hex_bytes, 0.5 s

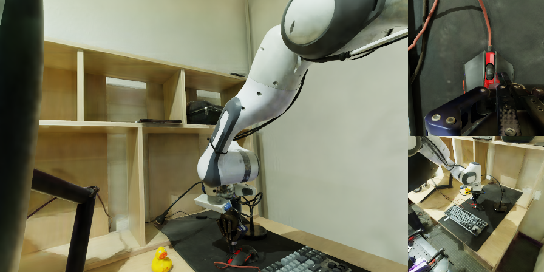R 76 321 669, -1 100 -1, -57 0 82, 0. Camera 367, 0 -7 100, 100 5 0

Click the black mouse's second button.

8067FF84B800800800FFE
